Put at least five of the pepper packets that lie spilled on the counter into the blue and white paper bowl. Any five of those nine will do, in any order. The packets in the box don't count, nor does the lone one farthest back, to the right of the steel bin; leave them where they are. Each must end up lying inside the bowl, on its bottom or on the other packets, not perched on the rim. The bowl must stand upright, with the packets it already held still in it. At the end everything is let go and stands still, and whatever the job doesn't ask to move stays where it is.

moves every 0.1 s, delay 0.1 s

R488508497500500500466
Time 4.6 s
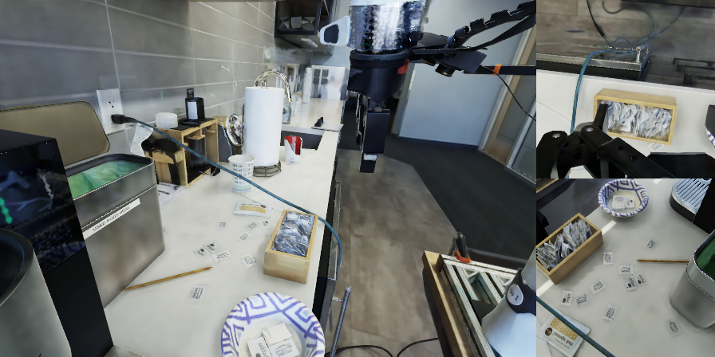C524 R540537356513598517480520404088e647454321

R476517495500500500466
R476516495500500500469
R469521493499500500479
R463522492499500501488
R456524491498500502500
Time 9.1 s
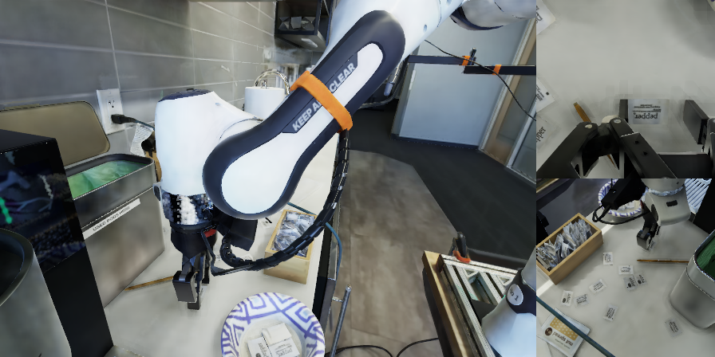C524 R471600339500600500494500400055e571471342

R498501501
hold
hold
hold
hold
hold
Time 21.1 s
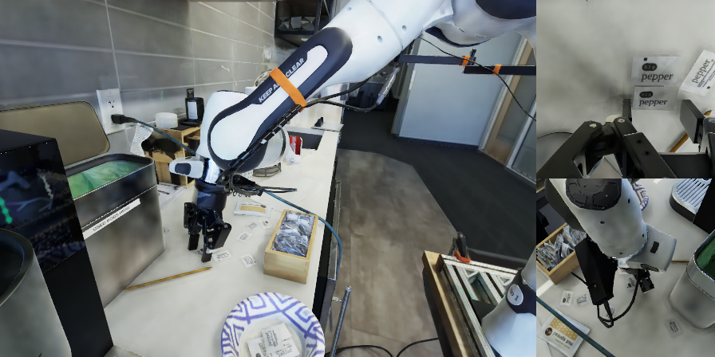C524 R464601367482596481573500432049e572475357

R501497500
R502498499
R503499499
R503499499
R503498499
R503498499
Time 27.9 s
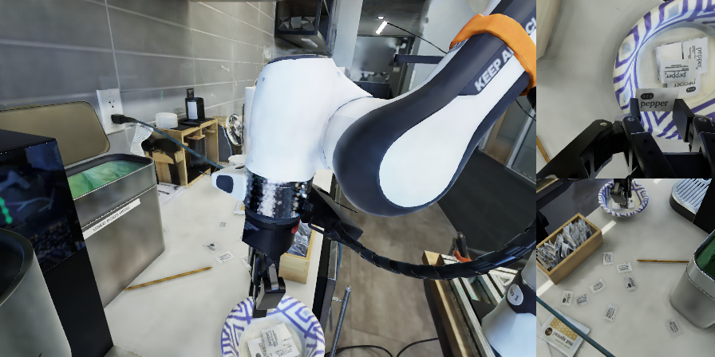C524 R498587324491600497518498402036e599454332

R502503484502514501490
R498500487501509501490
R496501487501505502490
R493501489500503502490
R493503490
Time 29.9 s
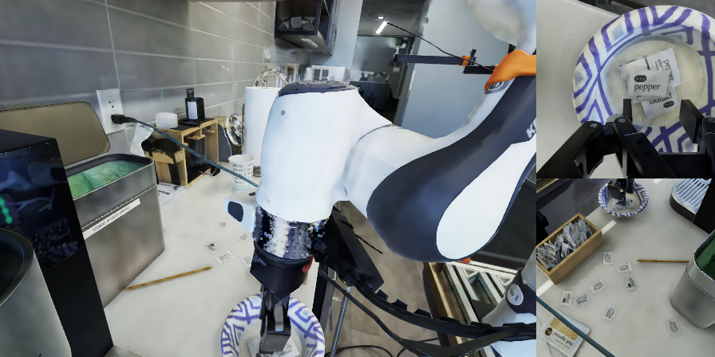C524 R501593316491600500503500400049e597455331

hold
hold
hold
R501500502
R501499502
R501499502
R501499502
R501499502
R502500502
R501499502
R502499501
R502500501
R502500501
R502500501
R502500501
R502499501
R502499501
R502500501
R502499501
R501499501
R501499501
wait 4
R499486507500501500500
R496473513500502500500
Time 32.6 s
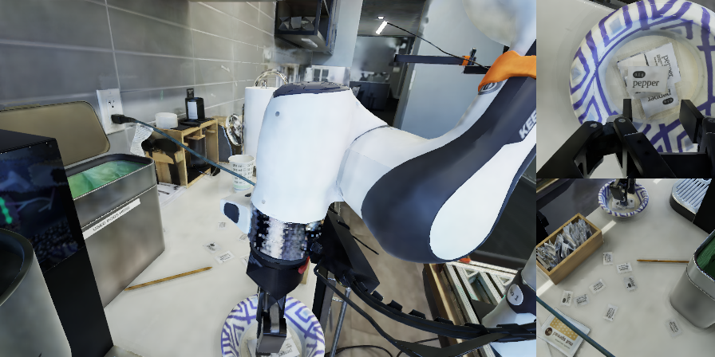C524 R501593316492600500503500400049e596455332

R490469524500505500500
R483470531499508500500
R481476532498509500500
R478486534497511499500
R475494535497512498500
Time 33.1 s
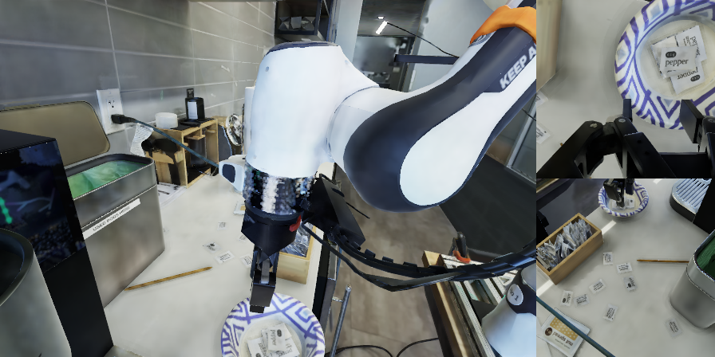C524 R498584327491600503496502400049e601454332

R476499530497512498500
R473504530496515498500
R470509531496518498500
R468512532496519497500
R466515535497521497500
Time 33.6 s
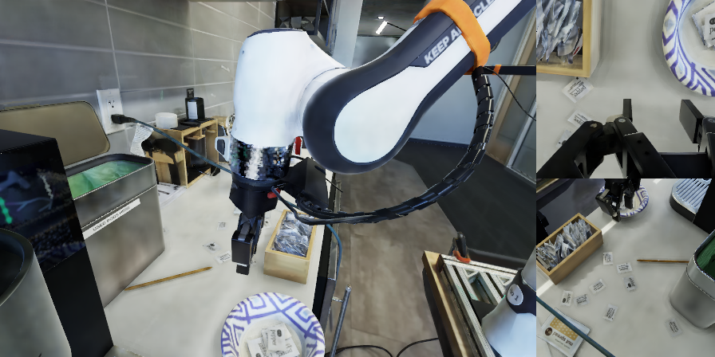C524 R492581342493600503480501402049e598455336

R465517536497523497500
R469517529498520497500
R469519530498522497500
R468521532498524497500
R472519525498520498500
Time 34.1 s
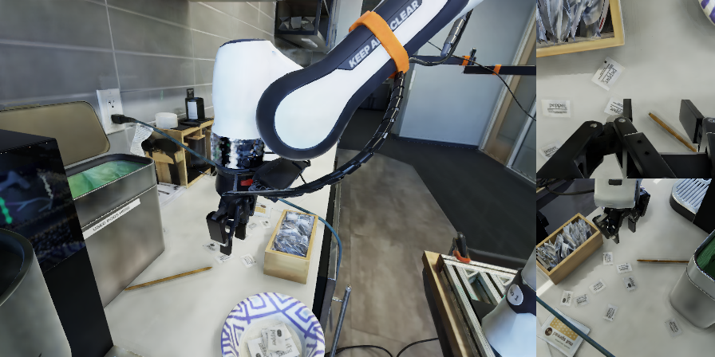C524 R484583355496600502456500410049e589459341

R472522528498520497500
R472525529498522497500
R474523523499519497500
R475525521499516498500
R476526518499513498500
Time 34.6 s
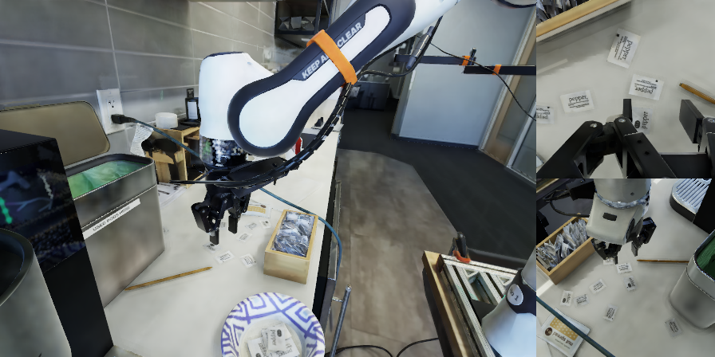C524 R478588367498600501437500423049e581464345

R478525516499511498500
R481525513499507499500
R483524510499505499500
R485522507499503499500
R486520505499503499500
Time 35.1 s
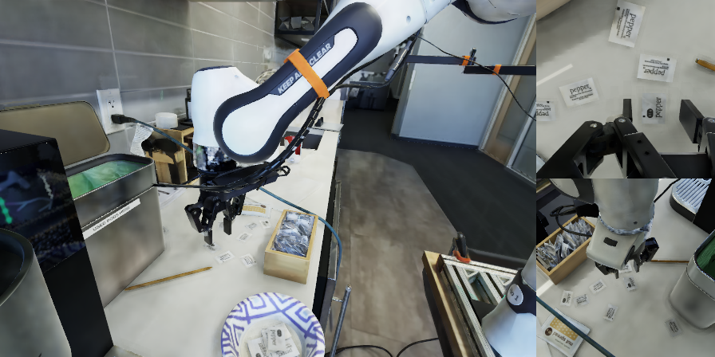C524 R474593372500600501430501428049e576469348

R487517503
R489518502
R490518501
R491520501
R491519501
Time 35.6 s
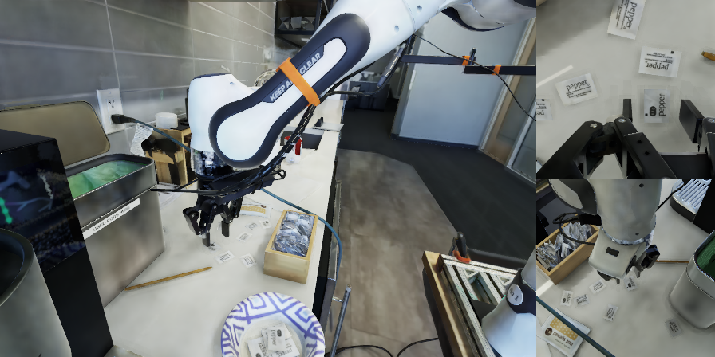C524 R473596374500600501430501429049e573471350

R491516501
R490514500
R490512500
R490511500
R491511500
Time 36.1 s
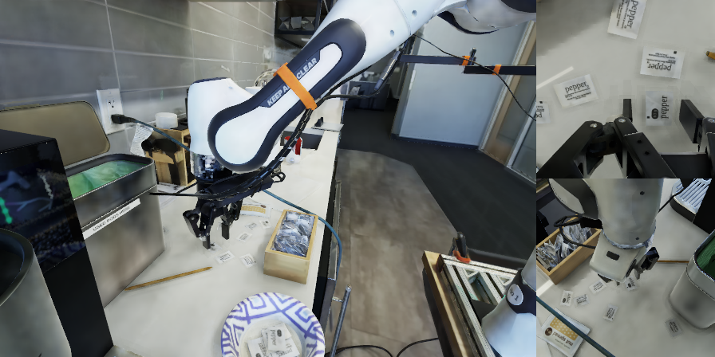C524 R473597374501600500430501429049e572472350

R492511499
R493509499
R495505499
R497501498
R499498498
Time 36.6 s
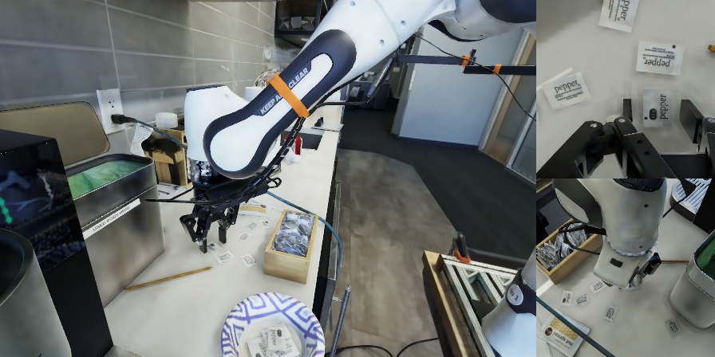C524 R471601375501600500429501430049e570475351

R500497498
R501497499
R502498500
R503498501
R503498501
R503498501
R503498501
R503498501
R503498500
R503498500
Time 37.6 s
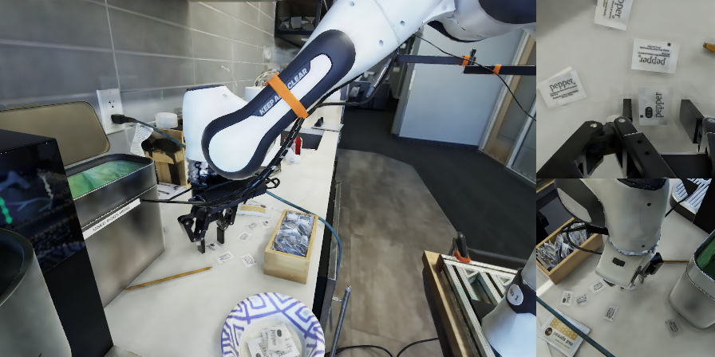C524 R470601374500600500428500430049e570475351

R503499499
R503500499
R502500499
hold
hold
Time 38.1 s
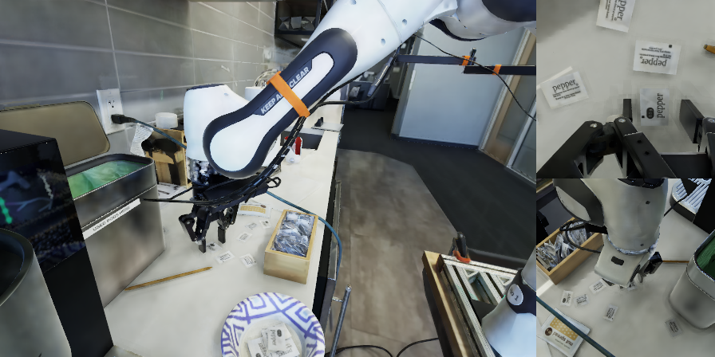C524 R470600374501600500428501430049e570474351

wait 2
R499502500500496500500
R498503500500493501500
R497505500500493501500
R497506499500494501500
R497507499500496500500
R497508499499497500500
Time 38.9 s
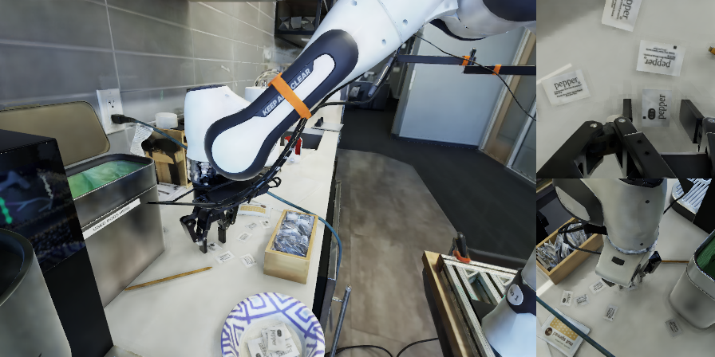C524 R471601374501600501431501427049e570474351

R496509499
R496510499
R495511499
R494512499
R494513500
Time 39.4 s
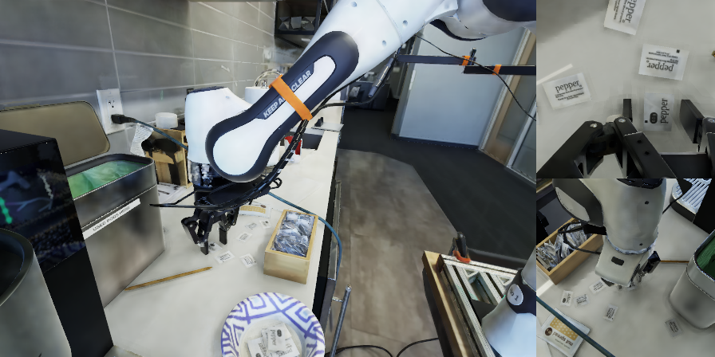C524 R471601374501600501432502427049e570474351

R494514500
R494517500
R500500500500500500500
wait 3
R500500500500500500460
R500501500500500500460
R500502500500500500460
R501503500500500500464
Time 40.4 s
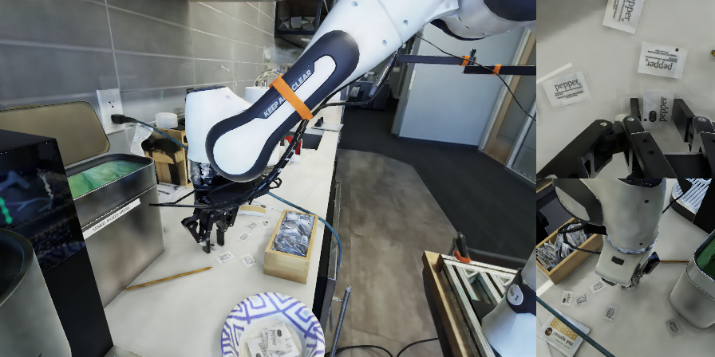C524 R471601374500600501432501427032e570474350

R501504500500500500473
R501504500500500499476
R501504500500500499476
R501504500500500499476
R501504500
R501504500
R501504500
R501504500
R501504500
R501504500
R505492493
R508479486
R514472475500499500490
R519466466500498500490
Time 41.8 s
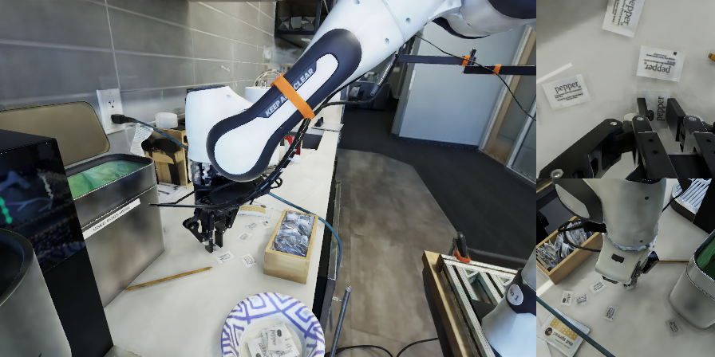C524 R472600373500600502432501427024e571473350

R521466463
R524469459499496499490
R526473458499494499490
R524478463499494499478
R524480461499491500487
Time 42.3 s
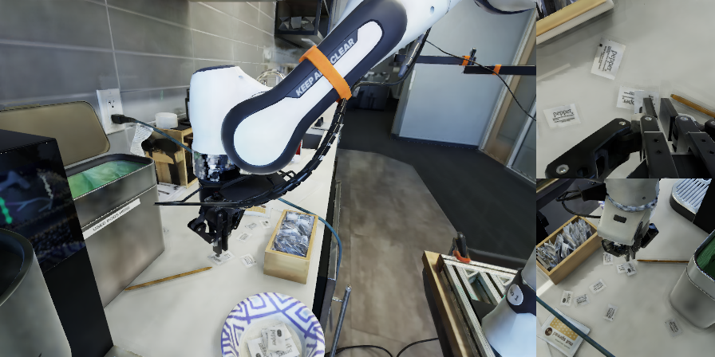C524 R478592360500600502436502423008e579465344

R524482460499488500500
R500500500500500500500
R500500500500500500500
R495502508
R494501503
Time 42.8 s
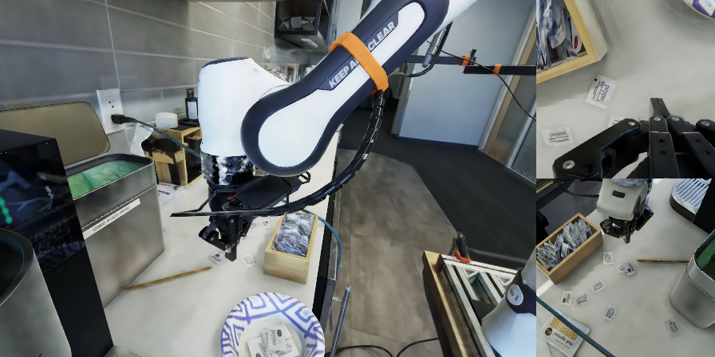C524 R484589353502600502440503420000e584462341

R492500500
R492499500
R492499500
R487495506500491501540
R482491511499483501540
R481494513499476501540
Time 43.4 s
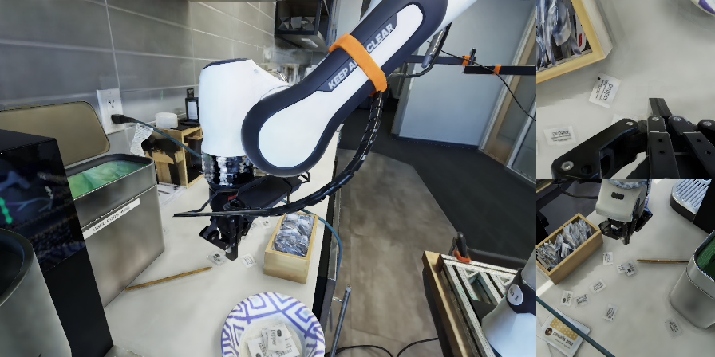C524 R484589354502600503442503418007e584462341

R482499514499473500540
R485504512499471499539
R487507510498470499530
R487508508498470499521
R487507507498470499513
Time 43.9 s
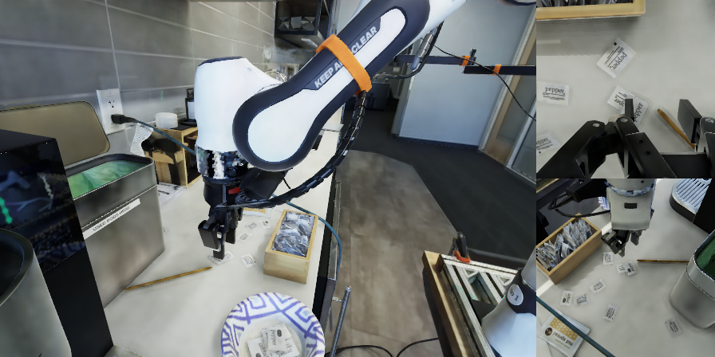C524 R480589358500600503471503404050e582463343

R487506506499470500500
R488506506499470500500
R488505505498470500500
R488505505498470500500
R487506506498470501500
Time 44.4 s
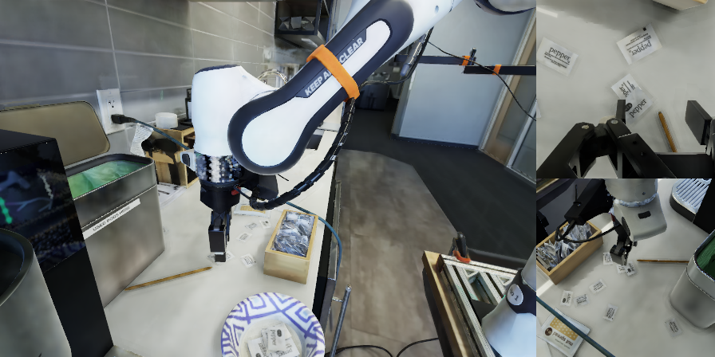C524 R479592361500600502507502400059e580465346

R488506506498469501500
R488506505498469501500
R488506505498469501500
R487506504499470501500
R487506504499470501500
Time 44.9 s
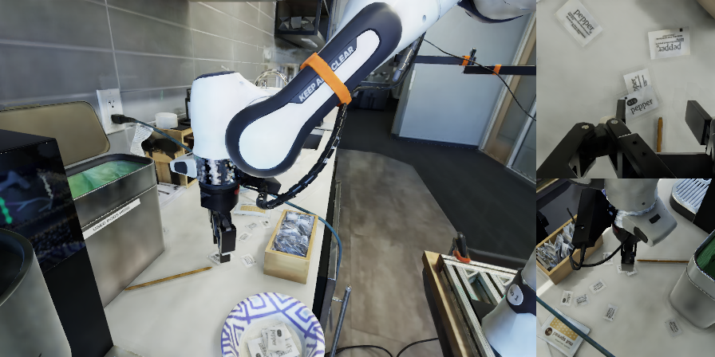C524 R478595362500600502542501409059e578467349

R487507504498470501500
R487507504498470501500
R488508504498477502500
R488509504498484502500
R488509503498489502500
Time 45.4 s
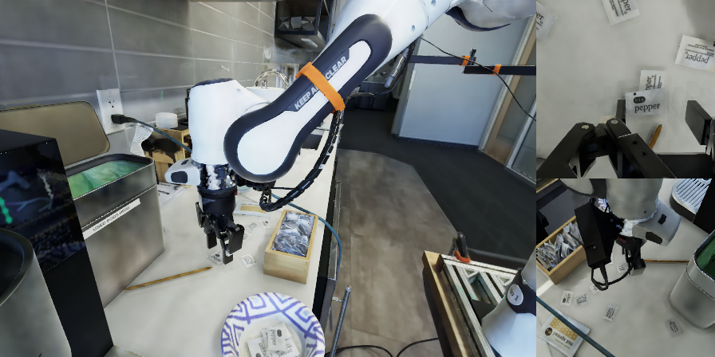C524 R477598364500600501569501428059e576469352

R489509502498492501500
R488508502498493501500
R489505502499494502500
R489502502499496502500
R490500501499497502500
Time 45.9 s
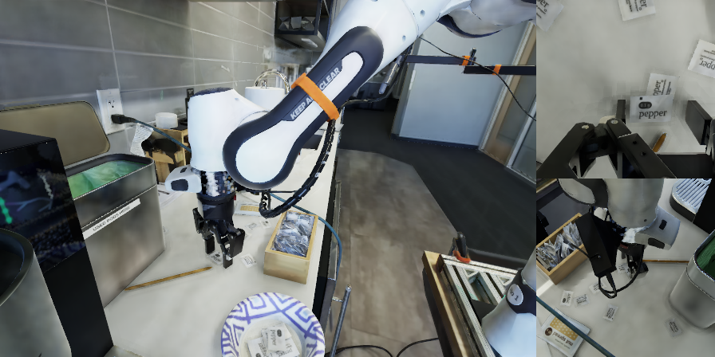C524 R476601364501600501574500433059e575471353

R491499501498498502500
R491498501498498502500
R491498501498498502500
R492499501
R495500500
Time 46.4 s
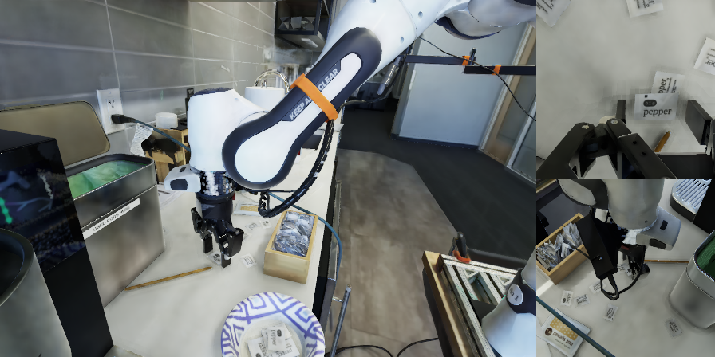C524 R475601365499600500576501434059e574472354

R497501499
R499501498
hold
hold
hold
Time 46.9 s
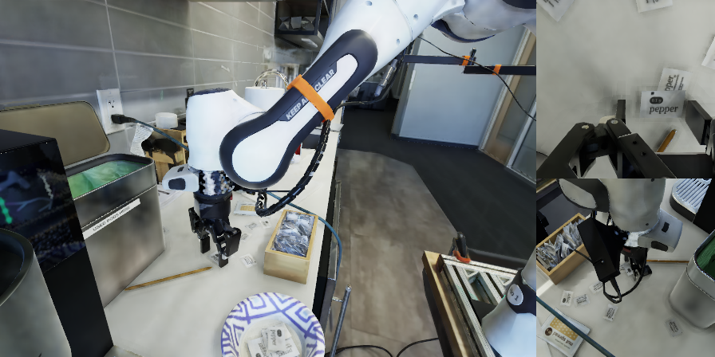C524 R473601365499600499576501435059e574472355

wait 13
R503499501
R505499501501501499500
R507500501
R509500501501502499500
R509501501
R508502501
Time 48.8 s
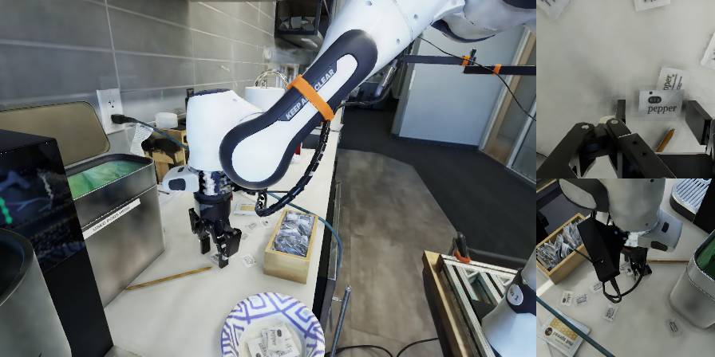C524 R474601364499600499576500435059e574472355

R507503502
R506504502
R505505502
R505506502
R500500500500500500500
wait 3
R500500500500500500460
R500501500500500500460
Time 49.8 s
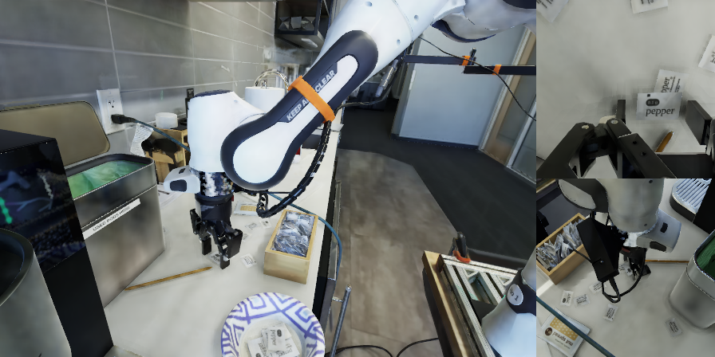C524 R474602364499600499576500435057e574472355

R501501500500500500460
R502503500500500499460
R502505500500500499462
R502505500500500499463
R502505500500500499463
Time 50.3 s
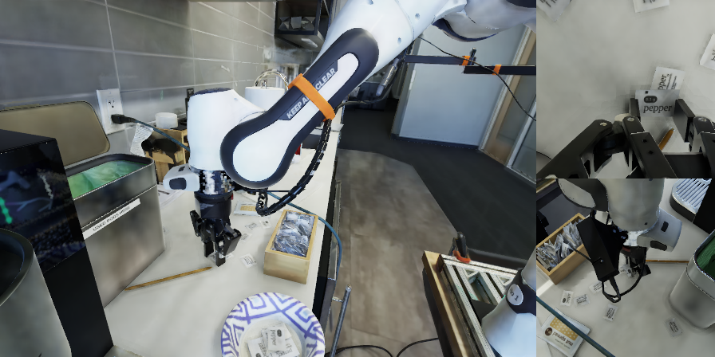C524 R474601364498600499576500435037e574472355

R502505500
R502505500
R502505500
R502505500
R502505500
R502505500
R502505500
R502505500
R505492494
R509480488
R517470474
R525460462
R529458456
R533461456
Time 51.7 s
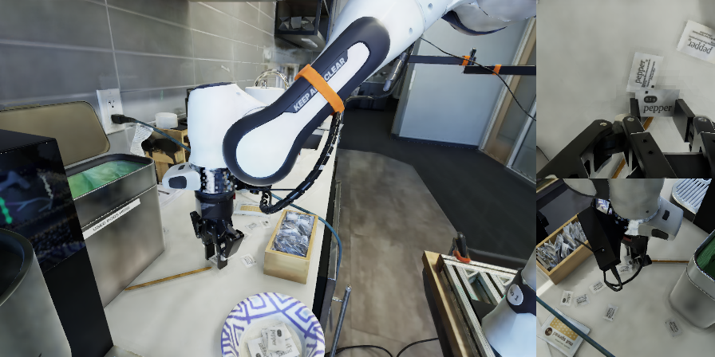C524 R476597358499600497576499436037e577469352

R535466458502502500490
R529474469502503500490
R529478469503503500490
R528481468503504500490
R528483464502504500490
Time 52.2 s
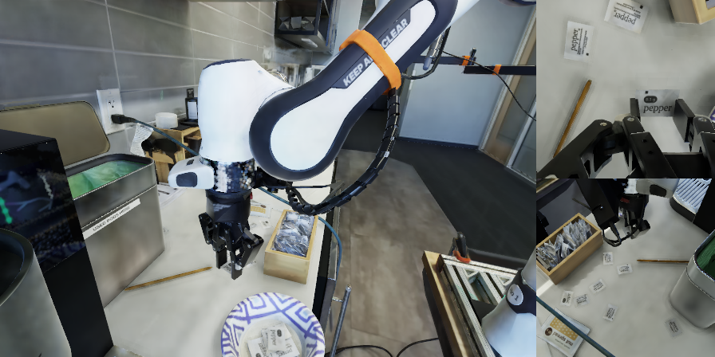C524 R485590343500600497577498436037e586461344

R528484460502504500490
R528486458502503501490
R524487466503503501490
R524491467503503502490
R522494469502504502490
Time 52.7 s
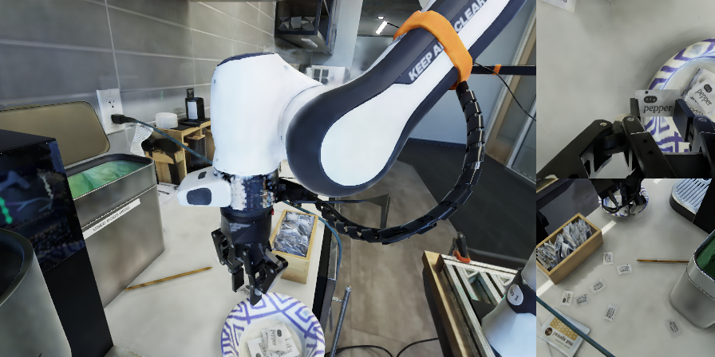C524 R494588329502600498577497436037e591457338

R517496476502504503490
R514499479502504503490
R511500483502503503490
R509501484502503502490
R506499488502503502490
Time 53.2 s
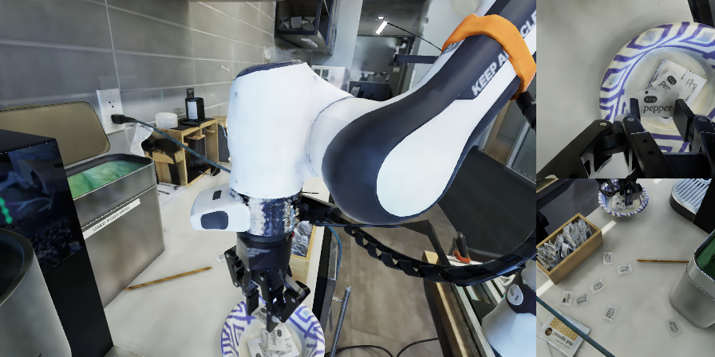C524 R501590320502600498576497435037e594456335

R504500491502503502490
R501500494502503503490
R500502495502502503490
R500503495502502503490
R499502496502502502490
